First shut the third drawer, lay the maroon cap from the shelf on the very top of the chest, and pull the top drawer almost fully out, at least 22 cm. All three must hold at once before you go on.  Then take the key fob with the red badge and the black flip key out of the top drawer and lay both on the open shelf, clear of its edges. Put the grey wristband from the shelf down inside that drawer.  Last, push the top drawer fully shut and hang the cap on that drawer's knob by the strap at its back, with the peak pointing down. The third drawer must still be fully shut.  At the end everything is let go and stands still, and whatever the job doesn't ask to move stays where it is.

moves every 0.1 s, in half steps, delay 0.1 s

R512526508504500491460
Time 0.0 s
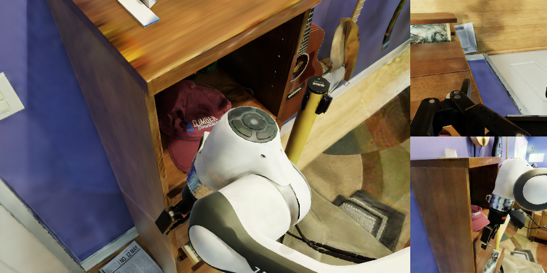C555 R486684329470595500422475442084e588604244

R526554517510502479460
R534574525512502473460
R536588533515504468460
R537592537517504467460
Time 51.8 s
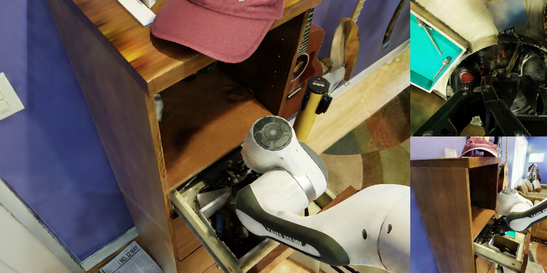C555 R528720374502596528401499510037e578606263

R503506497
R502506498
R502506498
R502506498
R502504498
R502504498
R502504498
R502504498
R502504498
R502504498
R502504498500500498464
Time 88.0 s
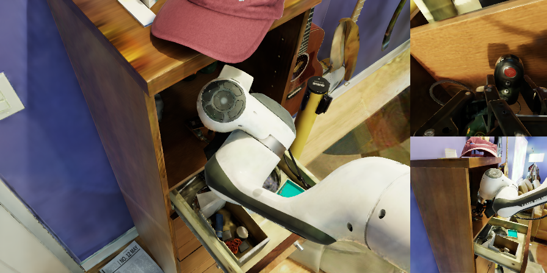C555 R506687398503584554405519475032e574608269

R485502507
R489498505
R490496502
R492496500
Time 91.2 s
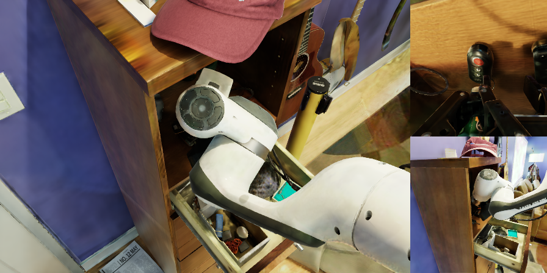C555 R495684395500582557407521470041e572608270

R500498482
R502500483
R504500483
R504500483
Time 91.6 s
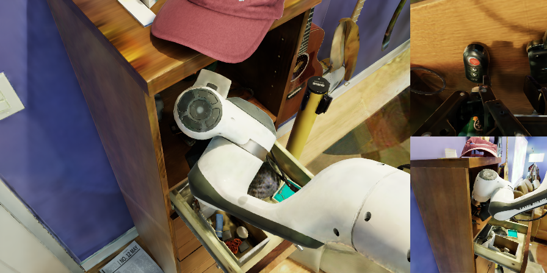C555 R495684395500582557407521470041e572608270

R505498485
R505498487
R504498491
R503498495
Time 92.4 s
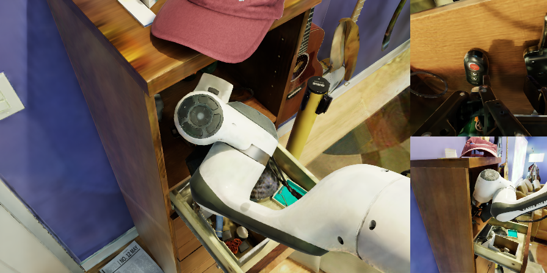C555 R496684392500582558406520472041e573607268

R497502505
R497502505
R497502505
R497502505
R497500505
R506490501501506514507
R514478497505512530507
R523470495503520542506
R537466490502526547500
R543470490498534546500
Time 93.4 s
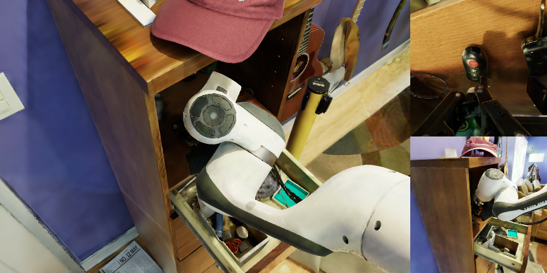C555 R496681394492580560402506479048e574607266

R541476493495538542500
R538482496493540541500
R533486501493542541500
R534488505492542539500
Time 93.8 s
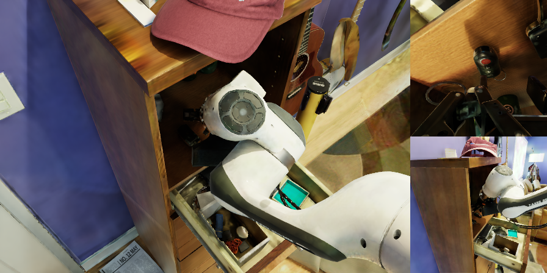C555 R501678394488579560401486498048e576606262

R532488507490544539500
R533488509490544539500
R533486509491544541500
R533486511491544541500
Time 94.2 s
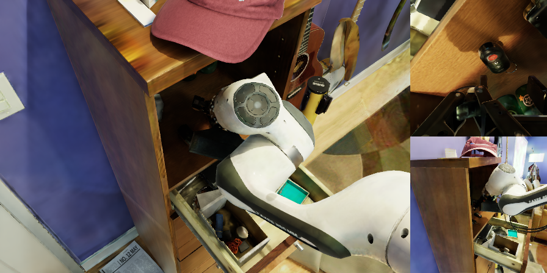C555 R505677397487579559407469521048e577605262

R533486511490544539500
R534488513490544539500
R532488513490544539500
R530488516488544538500
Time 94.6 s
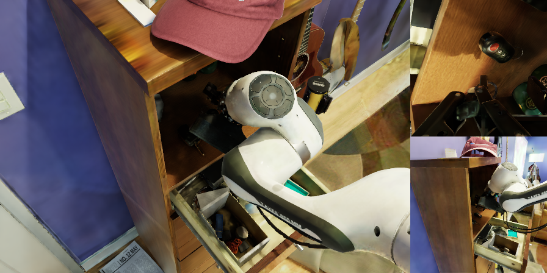C555 R510676400486580559423454544048e578605262

R531490518488544538500
R530488522486544536500
R528486524486546536500
R526486527486546536500
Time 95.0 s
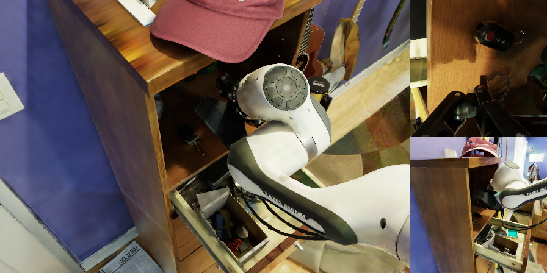C555 R514675402485580558441446559048e578605262

R525490529484546536500
R515496521485532526500
R513498524485530524500
R511500522485528524500
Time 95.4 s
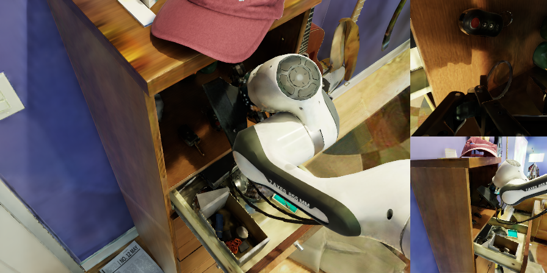C555 R518674405484581557463442572048e579605263

R511498522485528524500
R508498519487520517500
R508498519489520517500
R506498519487520517500
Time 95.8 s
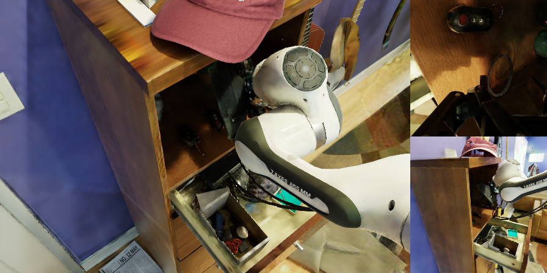C555 R520673407483582556475442578048e579606264

R508498519488524519500
R511498520488522519500
R506498517489516515500
R503500512492510510500
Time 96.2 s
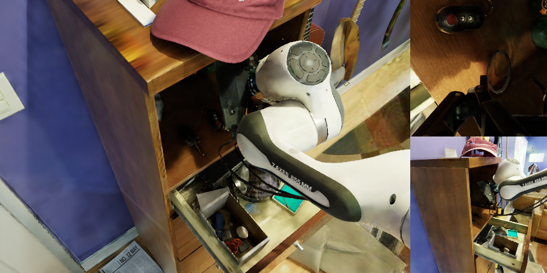C555 R522673409483582555486443581048e579606265

R498500509494506508500
R497500507493504506500
R497500505493502506500
R497500505495502505500
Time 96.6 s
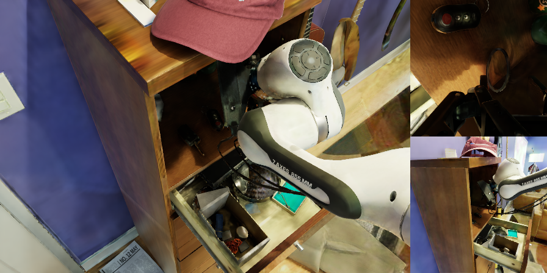C555 R522673409483582554488444582048e579606266

R497498507
R499500504
hold
hold
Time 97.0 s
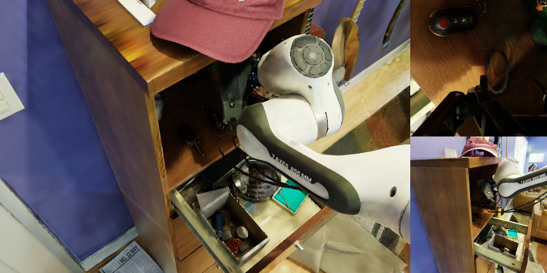C555 R521673410482583553491445583048e578606267

hold
hold
hold
R494522512
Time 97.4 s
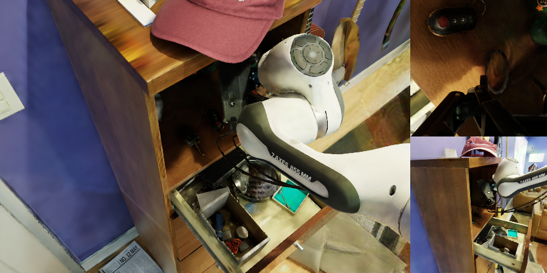C555 R521673410482583553490445583048e578606268

R488546527
R484560536
R477566546
R477556546
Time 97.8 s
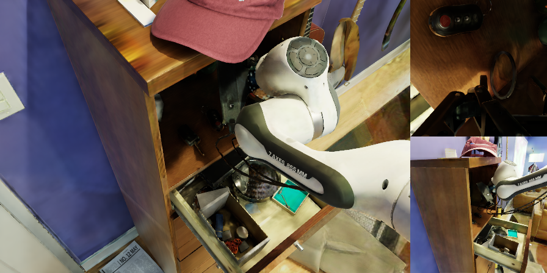C555 R520682413482584551490447584048e577608272

R481544543
R485524532
R488508521506500499500
R491498514506500499500
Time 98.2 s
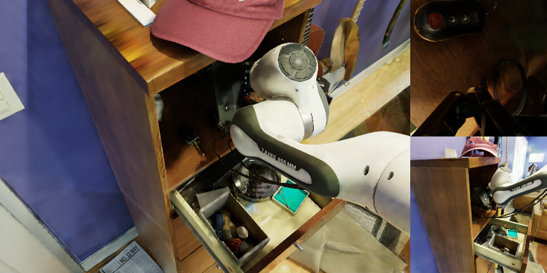C555 R519687416481584550489447584048e576610277

R492492510506502499500
R494494508506502499460
R495496505506502499460
R495500503504502499460
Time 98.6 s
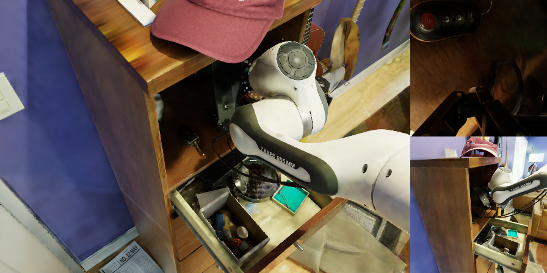C555 R519686417482584551489446584032e576610277

R494500501504502501465
R494502501502502502473
R500512498500500500481
R502514500500500500487
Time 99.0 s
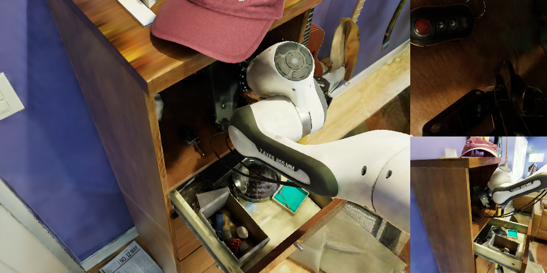C555 R518684418482583553489445583013e576610277

R502514500500500500487
R502514500500500500487
R502514500
R502514498
R502514498
R502514498
R503498485
R504482472
R505466460
R505448448
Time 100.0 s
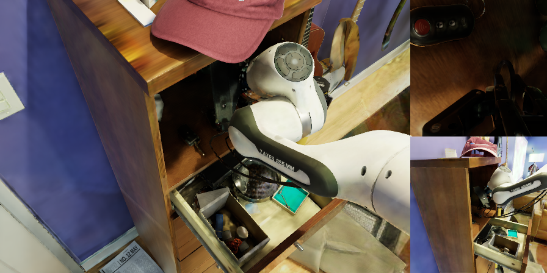C555 R518684417482583553489444582013e576609276

R507450449
R510458455
R512472462
R511482469
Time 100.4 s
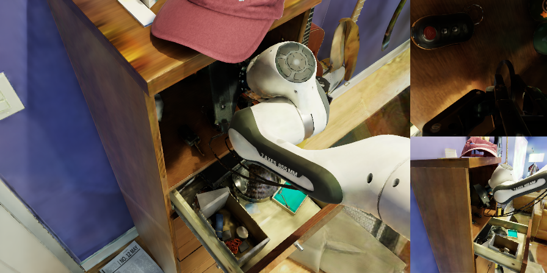C555 R517680415481582555489443581013e577608273

R510486471494502499490
R509486475
R506486482
R502492489
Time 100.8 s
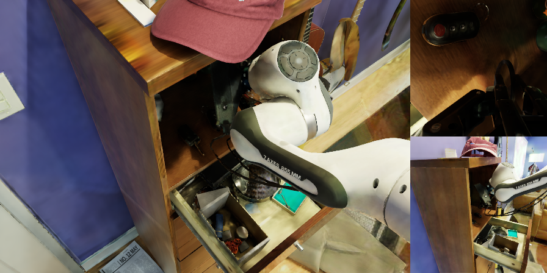C555 R518678412482583553489445583013e577607271

R499498496
hold
R497504505
R499504506
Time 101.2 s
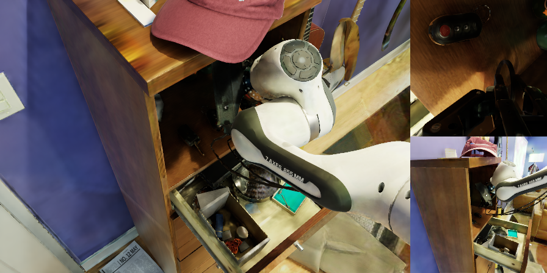C555 R519678410482583552490445583013e577607269

R497502507
R497502507
R497502507
R497502507
R497502507
R497500507
R497498507
R497498507
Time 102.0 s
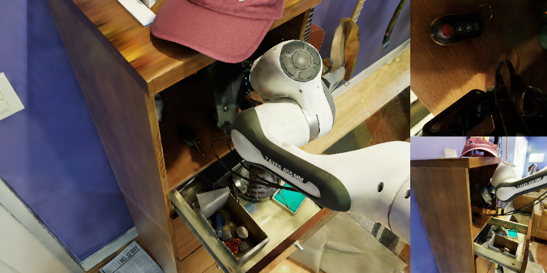C555 R519678410482583552489446583013e577607270

R497496507
R499496506
R499498504
hold
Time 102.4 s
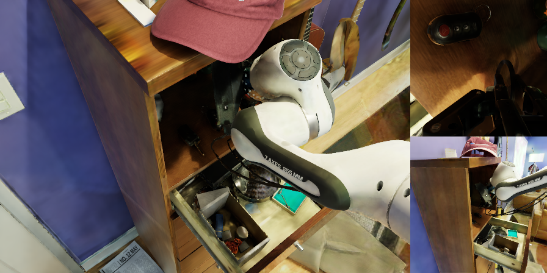C555 R518678411482583552489445583013e577607270

hold
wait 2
R510498471498502502490
R520496442495504505490
R531494417494506508490
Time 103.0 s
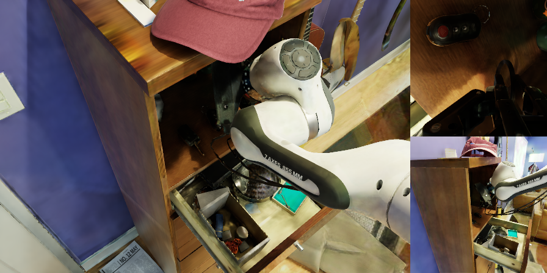C555 R518678411481583552491446584013e578607269

R542496394489510507490
R547498379487512505490
R549504372482514504490
R548510368480518502490
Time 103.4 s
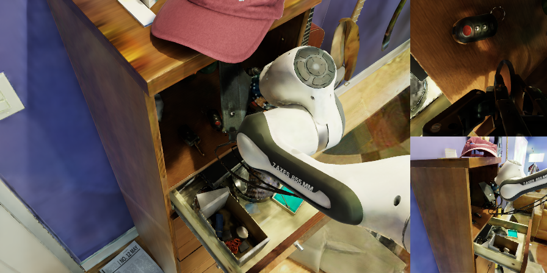C555 R522677398479586547497451587013e580605259

R548516368476522503490
R547518373476526503490
R547522373474528504490
R546524375474530504490
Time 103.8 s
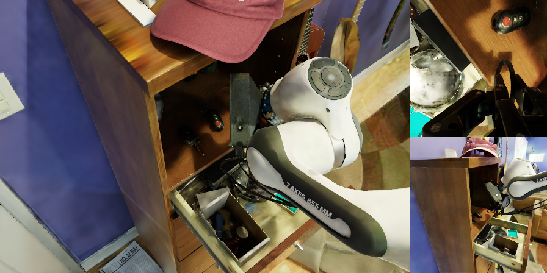C555 R526679385481590540505460592013e583604249

R546526377474530504490
R545532379474530504490
R545540381476530501490
R544544386476528501490
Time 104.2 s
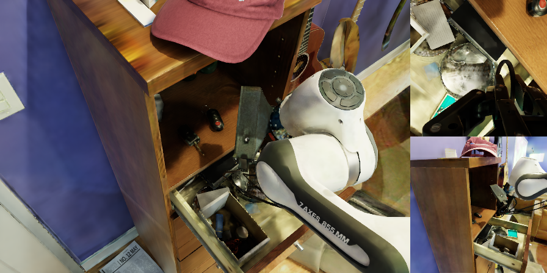C555 R531682371483594530516472595013e585604241

R544558394477528499490
R542568403479526499490
R540576411481526496490
R536586422483522496490
